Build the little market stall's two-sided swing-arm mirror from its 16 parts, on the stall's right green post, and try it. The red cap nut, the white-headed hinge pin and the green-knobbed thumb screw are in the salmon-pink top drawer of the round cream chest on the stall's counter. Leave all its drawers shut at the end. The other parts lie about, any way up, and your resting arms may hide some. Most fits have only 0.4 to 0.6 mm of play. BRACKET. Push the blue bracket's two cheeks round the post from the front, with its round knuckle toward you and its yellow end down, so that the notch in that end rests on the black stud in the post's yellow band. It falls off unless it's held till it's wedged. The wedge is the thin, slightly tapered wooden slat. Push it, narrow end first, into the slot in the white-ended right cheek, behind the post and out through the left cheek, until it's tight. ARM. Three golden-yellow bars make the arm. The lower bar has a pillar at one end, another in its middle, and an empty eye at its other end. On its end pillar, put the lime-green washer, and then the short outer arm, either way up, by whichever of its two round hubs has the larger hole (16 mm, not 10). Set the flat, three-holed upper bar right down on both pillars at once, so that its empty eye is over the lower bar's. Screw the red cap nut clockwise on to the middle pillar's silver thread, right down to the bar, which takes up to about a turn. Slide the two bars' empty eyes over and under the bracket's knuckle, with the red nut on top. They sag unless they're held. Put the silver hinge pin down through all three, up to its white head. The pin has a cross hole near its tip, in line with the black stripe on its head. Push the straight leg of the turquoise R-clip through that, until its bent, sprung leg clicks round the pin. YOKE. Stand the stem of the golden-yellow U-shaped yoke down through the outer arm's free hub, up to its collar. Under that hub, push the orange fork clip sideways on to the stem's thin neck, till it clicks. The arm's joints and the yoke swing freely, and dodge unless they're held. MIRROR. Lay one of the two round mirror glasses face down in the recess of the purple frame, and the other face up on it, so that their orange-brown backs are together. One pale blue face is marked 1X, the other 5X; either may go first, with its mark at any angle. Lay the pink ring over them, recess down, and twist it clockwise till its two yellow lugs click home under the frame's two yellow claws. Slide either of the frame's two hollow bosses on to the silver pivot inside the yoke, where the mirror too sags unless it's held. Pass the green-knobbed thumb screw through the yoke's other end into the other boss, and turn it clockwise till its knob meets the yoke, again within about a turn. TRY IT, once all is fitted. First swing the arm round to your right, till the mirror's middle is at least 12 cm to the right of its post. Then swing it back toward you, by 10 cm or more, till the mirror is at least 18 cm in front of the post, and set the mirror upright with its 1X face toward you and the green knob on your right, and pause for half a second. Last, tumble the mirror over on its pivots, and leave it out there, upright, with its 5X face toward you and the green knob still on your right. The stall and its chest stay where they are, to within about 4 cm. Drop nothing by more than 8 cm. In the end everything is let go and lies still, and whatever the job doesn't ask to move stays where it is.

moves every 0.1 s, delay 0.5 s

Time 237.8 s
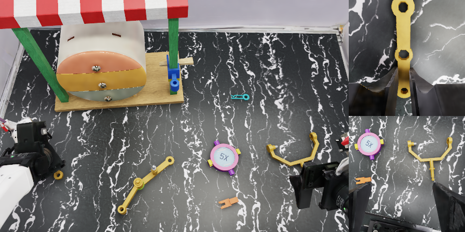C564 R575656297485557581598500518089 L415711317470587540579498562016

L501501499
L501501499
L501501499
L501501499
L501501499
L501501499
L502485499
L503469499499502500490
L524459498499514500490
L543450502501527500490
L566455502502541499490
L578464497500549499490
L582471494499552500490
L583472495499553500490
L583470498502553499490
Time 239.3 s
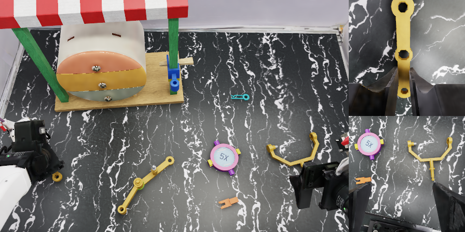C564 R575656297485557581598500518089 L420704316474587541584499555016

L582470500503552499490
L579472499504550498490
L577472499504549498490
L572473500505545497490
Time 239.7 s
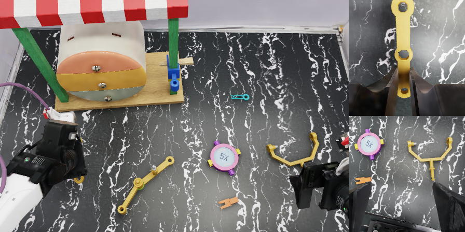C564 R575656297485557581598500518089 L441698312495588547599499513016

L569474502505542497490
L551483503505531496490
L536491505505521496490
L521495506505511495490
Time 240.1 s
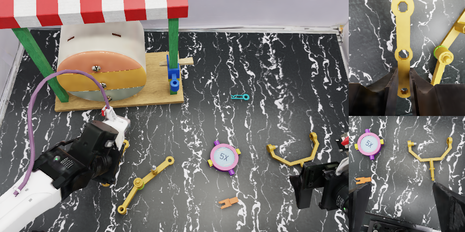C564 R575656297485557581598500518089 L467693308522589541590499456016

L517496507505507495490
L514499506504505496490
L512502504503504497490
L510501503502503497490
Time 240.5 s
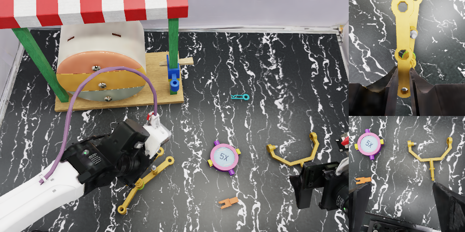C564 R575656297485557581598500518089 L481691306534589532570499429016

L511498502502503497490
L511495503502503497490
L511494503502503497490
L510494502502503497490
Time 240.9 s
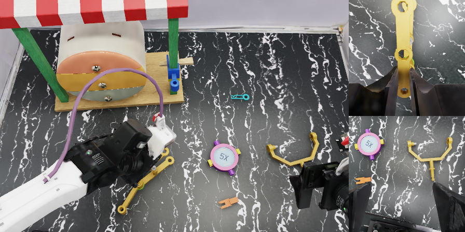C564 R575656297485557581598500518089 L483692308536588532568499427016

L510494502503503497490
L510494503503502497490
L508494503502502497490
L505495503
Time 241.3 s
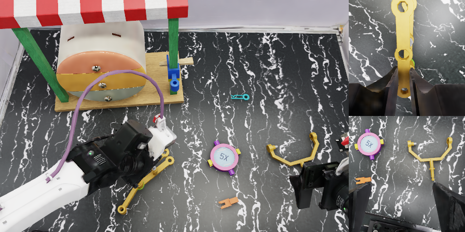C564 R575656297485557581598500518089 L483693308536588532568499427016

L502496503
L501496503
L501496503
L501497502
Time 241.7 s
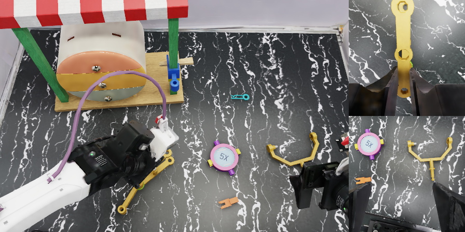C564 R575656297485557581598500518089 L485693307538587532566499425016

L501497502
L501497502
L501497502
L501498501
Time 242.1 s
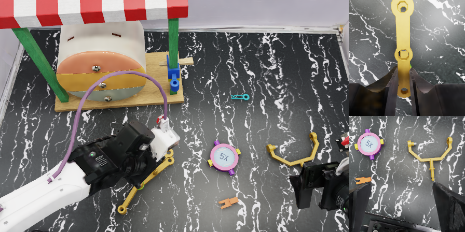C564 R575656297485557581598500518089 L485692308539586532565499424016

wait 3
L498503501
L498505501
L498507501
L498509501
L497511500
L496514498
L495516497
L494518496498500503490
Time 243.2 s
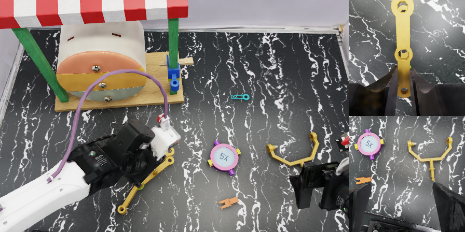C564 R575656297485557581598500518089 L486692308540586533565499424016

L493518495497500503490
L492517494497500503490
L492515494497500503490
L492514494497500503490
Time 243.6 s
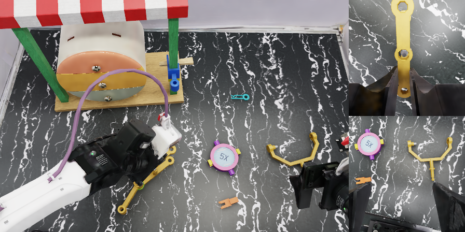C564 R575656297485557581598500518089 L487691309542584535565499424016

L492514494497500503490
L492514494497500503490
L492513494498499503490
L495508497
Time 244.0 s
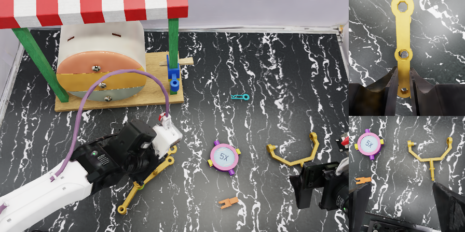C564 R575656297485557581598500518089 L487692310541584534565499424016

L497503499
hold
hold
hold
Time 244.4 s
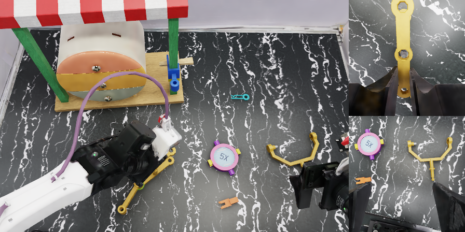C564 R575656297485557581598500518089 L486695308540586533565499424016

hold
L500501500
L501503499
L501504499
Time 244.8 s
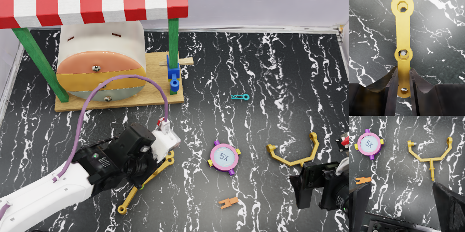C564 R575656297485557581598500518089 L485696308539586532565499424016

L501504499
L502505499
L502506499
L502507499
L502508499
L502509499
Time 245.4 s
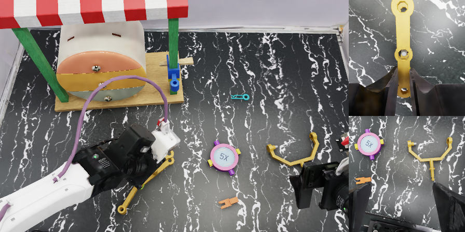C564 R575656297485557581598500518089 L485697308539586533565499424016

L501509499
L501510498
L502509499
L501507499
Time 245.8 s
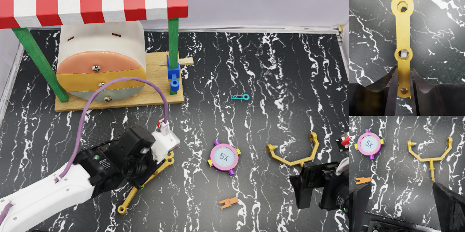C564 R575656297485557581598500518089 L485698308539586533565499424016

L502504499
L502502499
L502501499
L501502499
